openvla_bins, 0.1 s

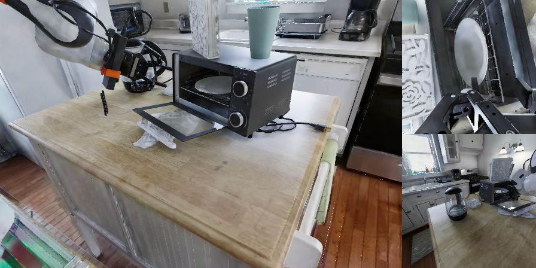R -111 -182 727, 88 21 43, -38 85 37, 51. Camera 378, -5 -85 -53

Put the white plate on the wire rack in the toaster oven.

127 128 127 128 128 128 255
